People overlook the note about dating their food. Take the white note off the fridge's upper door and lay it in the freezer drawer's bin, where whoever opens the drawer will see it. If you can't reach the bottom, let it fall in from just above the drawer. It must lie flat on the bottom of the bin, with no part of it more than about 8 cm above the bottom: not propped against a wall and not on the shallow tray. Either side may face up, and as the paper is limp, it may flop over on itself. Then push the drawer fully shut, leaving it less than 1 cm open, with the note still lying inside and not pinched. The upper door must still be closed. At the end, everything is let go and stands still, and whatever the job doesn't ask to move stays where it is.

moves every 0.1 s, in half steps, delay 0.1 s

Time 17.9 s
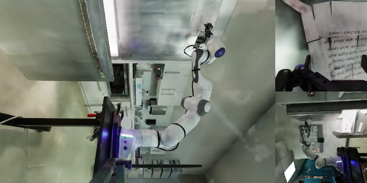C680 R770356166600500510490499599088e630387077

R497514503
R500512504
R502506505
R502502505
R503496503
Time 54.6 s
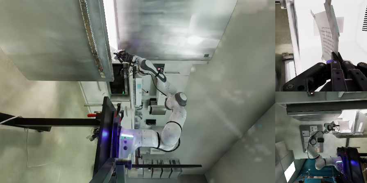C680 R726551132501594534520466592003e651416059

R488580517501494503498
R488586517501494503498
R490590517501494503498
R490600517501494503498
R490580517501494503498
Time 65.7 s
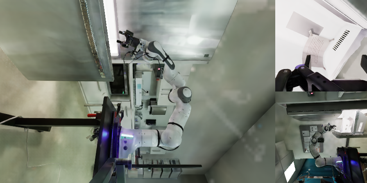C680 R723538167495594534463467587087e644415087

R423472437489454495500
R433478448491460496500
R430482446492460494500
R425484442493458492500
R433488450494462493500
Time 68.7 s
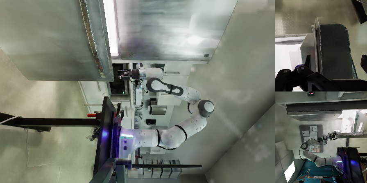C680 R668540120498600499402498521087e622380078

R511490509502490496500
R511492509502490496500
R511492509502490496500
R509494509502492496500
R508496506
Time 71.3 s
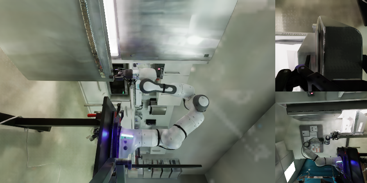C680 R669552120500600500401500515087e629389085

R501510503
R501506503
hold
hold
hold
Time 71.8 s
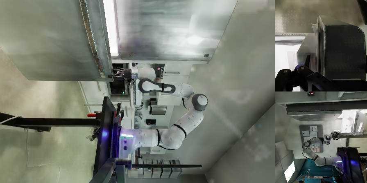C680 R670554121500600500401500517087e630391085

hold
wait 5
R498496499500500500460
R498496499500500500460
R498496499500500500460
R501492498500500500460
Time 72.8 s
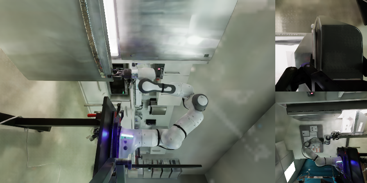C680 R668554121500600500401500516070e630391086

R511492496501502498460
R511492496501502498460
R511492496501502498460
R511492496501502498460
R511492496
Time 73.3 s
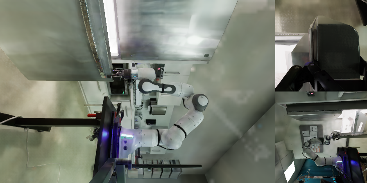C680 R667554121499600500401500516065e629390086

R511492496
R511492496
R511492496
R511492496
R511492496
R505492498
R499492497
R496492498
R491492500
R485492500
R480492500
R480492500
R480492500
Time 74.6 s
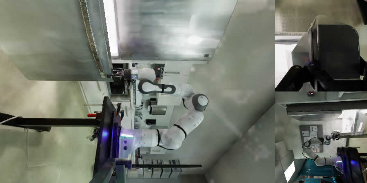C680 R667554121500600501401500516064e629390086

R480492500
R480492500
R480492500
R480492500
R480492500
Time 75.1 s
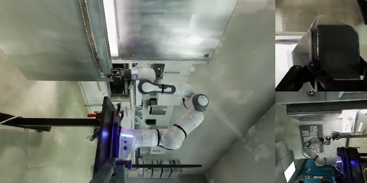C680 R667554121501600501401501516064e629390086

R483492499
R485492500
R487492499
R489492500
R489492500
R489492500
R489492500
R489492500
R489492500
R489492500
R489492500
R489492500
R483492499
R478492501
R475492502
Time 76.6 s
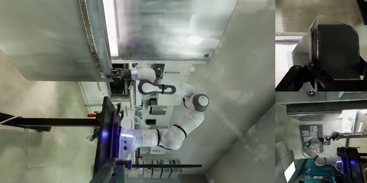C680 R666554122501600500401501517064e628390087

R478492501
R480492500
R485492500
R487492499
R487492499
R487492499
R487492499
R487492499
R487492499
R487492499
R487492499
R487492499
R487492499
R480492500
R475492502
R469492501
R469492501
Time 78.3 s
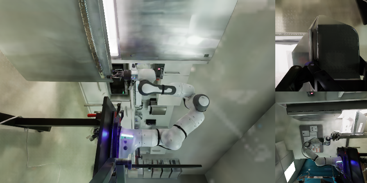C680 R665554122501600500401501517065e628390088

R469492501
R469492501
R469492501
R469492501
R469492501
R469492501
R469492501
R469492501
R469492501
R469492501
R469492501
R469492501
R469492501
R501492498
R534492493
R579492485
R624492479
R672492470
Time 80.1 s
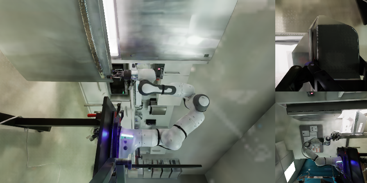C680 R665554122501600500401501517065e628390088

R500500500
R500500500
R483500503
R474500504
R474500504
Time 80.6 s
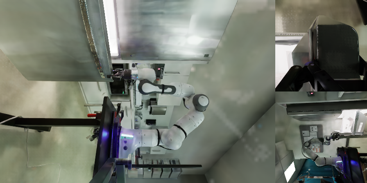C680 R666554122501600500401501517065e628390087

R477500503
R483500503
R486500502
R486500502
R496498500
R505496498
R527496494
R548496491
R584496485
R619496479
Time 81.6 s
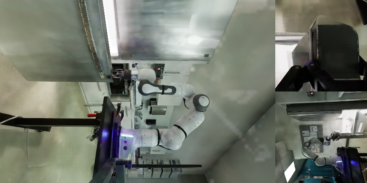C680 R665554122501600500401501517065e628390087

R664496473
R699498467
R721498463
R729498463
R725498463
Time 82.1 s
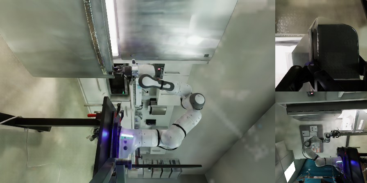C680 R682554119499600498401500517065e634394082

R715498465
R697500468
R680500471
R656500474
R637500478
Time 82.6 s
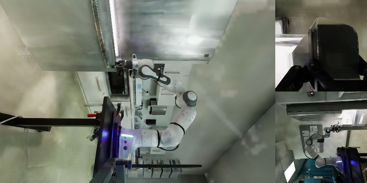C680 R709554114500600498401500517065e642402076

R613502483
R594502485
R566502490
R545502494
R513502499
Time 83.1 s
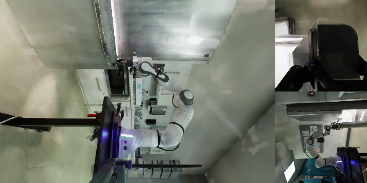C680 R718553113500600497401501517064e645406075

R489502504
R449502510
R409502516
R360502525
R320502531
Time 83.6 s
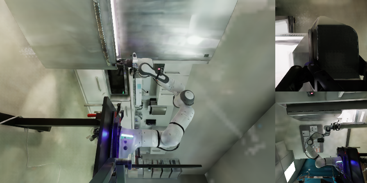C680 R715553113502600499401502516065e643404075

R278502536
R251500542499500506490
R225500545499500506490
R211500548499500506490
R279500537
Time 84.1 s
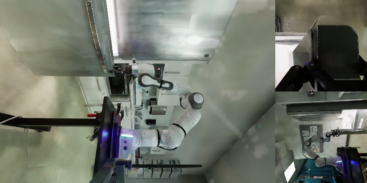C680 R681554119502600499401502516065e634394082

R355498525
R429498512
R443500509501498507490
R443500509501498507490
R443500509501498507490
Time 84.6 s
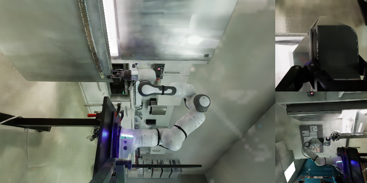C680 R665554122503600499402503517065e627389089

R443500509501498507490
R443500509501498507490
R443500509501498507490
R443500509501498507490
R443500509501498507490
R443500509501498507490
R443500509501498507490
R500500500500500500490
hold
R509500500
R509500500
R519500497501500503490
R529500498501498507490
R552500493501498507490
R573500489501498507490
R610500484
R644500477
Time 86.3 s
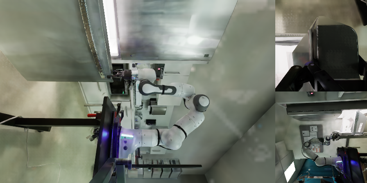C680 R666553121500600499401500517064e628390086

R681502472
R707502468
R722502466
R729502465
R722502466
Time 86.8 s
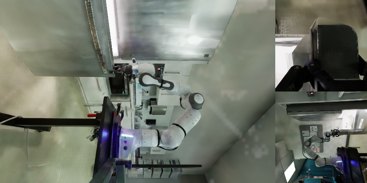C680 R686553118499600498401500517064e635395080

R714502469
R695504471
R681504474
R657504477507500499490
R640504482507500499490
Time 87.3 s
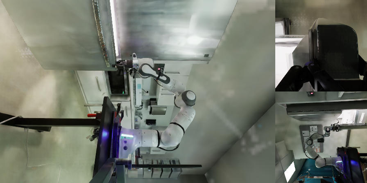C680 R713553113499600497401500517064e643404075

R614504485507500499490
R595506488507500499490
R567506493506500501490
R546506496506500501490
R514506502506500501490
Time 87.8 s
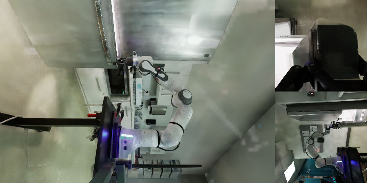C680 R723553112500600497401500517064e646409074

R489506506506500501490
R449506512506500501490
R410506519506500501490
R356506527
R316506533
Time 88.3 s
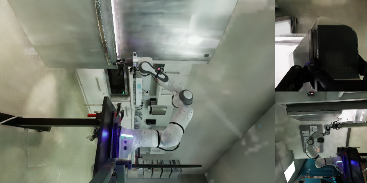C680 R719553112502600499401502517064e644406075

R275506541
R248504544
R224504549
R207504552
R276504540
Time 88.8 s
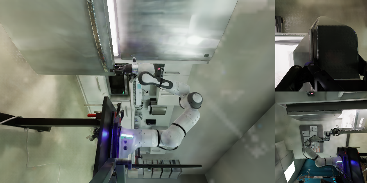C680 R685553118502600499401502517064e635394081

R352502528
R427502516
R480502506
R480502506
R480502506
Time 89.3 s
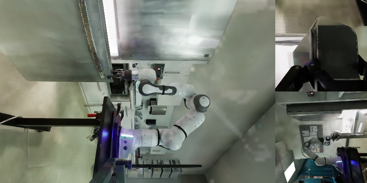C680 R665553121501600499401502517064e627389088

R480502506
R480502506
R480502506
R480502506
R480502506
R480502506
R480502506
R491502505
R501502503
R525502498
R548502495
R588502489
R628504483
R676504474
R716504468
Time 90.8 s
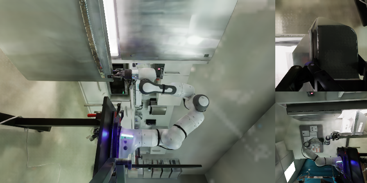C680 R668553121500600498401500517064e629390085

R738504464
R746504464
R739506465
R730506467
R709506469
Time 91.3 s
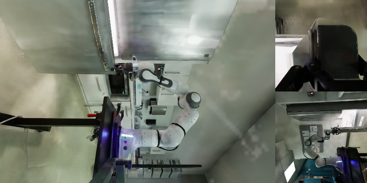C680 R698553116499600497401500517064e639398078

R692506472
R666508478507500499490
R647508481507500499490
R618508485507500499490
R599508490507500499490
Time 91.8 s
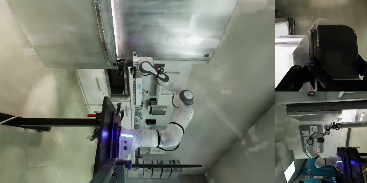C680 R720553112500600497401500517064e645407074

R569508494507500499490
R545508498506500501490
R512508503506500501490
R488508508506500501490
R448508514506500501490
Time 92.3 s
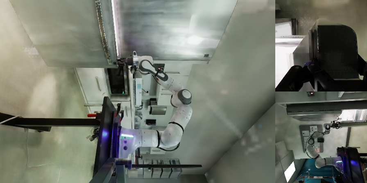C680 R725553111500600497401501517064e646409074

R410508521506500501490
R355508529505500502490
R313508534
R271508542
R242508546502500505490
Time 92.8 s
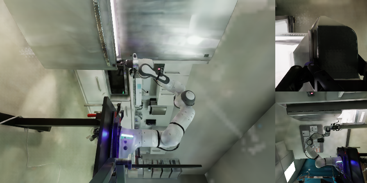C680 R711553113502600499401503516064e642402076

R214508551502500505490
R194506555502500505490
R265506544502500505490
R346506530501500507490
R425506517
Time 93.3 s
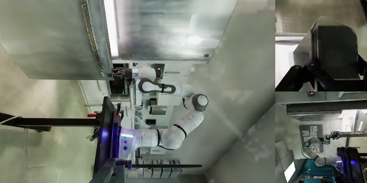C680 R668553121502600499401502517064e629390085

R479506508
R479506508
R479506508
R479506508
R479506508
R479506508
R479506508
R479506508
R479506508
R479506508
R490506507
R500506504
R526506501
R550506496
R588506489
